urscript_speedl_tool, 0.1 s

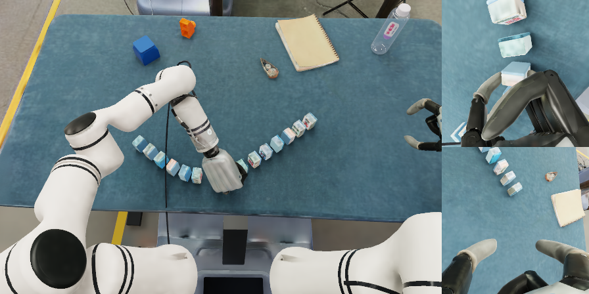R 408 636 319, -44 77 46, 5 -49 87, 47, tips 5 95 127, -4 136 139, -16 84 83, -30 82 71, -46 85 63. L -2 819 278, -8 95 30, 30 31 -90, 34, tips 19 89 125, 37 123 142, 36 81 84, 45 81 68, 59 83 57. Camera 856, -2 92 39, 100 3 0

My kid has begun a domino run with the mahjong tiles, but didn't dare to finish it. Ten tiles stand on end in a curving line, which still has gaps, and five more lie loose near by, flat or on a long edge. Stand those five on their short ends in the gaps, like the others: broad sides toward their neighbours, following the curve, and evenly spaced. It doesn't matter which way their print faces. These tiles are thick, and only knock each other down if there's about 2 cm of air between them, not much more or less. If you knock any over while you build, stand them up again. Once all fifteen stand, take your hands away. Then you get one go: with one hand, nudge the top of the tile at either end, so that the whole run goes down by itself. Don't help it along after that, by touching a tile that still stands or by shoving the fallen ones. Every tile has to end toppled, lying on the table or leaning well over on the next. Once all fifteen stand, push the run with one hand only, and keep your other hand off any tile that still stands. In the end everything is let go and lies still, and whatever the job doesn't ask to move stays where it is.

speedl(in_tool([0.000, 0.000, 0.000, 0.00, 0.00, 0.00]), a=5) # right
rq_move(119) # right
set_thumb([0.000, 0.000, 0.000]) # right
set_index([0.000, 0.000, 0.000]) # right
set_middle([0.000, 0.000, 0.000]) # right
set_ring([0.000, 0.000, 0.000]) # right
set_little([0.000, 0.000, 0.000]) # right
speedl(in_tool([-0.001, 0.003, 0.004, 0.00, 0.00, 0.00]), a=5) # left
rq_move(114) # left
set_thumb([0.000, 0.000, 0.000]) # left
set_index([-0.001, 0.014, 0.003]) # left
set_middle([0.000, 0.000, 0.000]) # left
set_ring([0.000, 0.000, 0.000]) # left
set_little([0.000, 0.000, 0.000]) # left
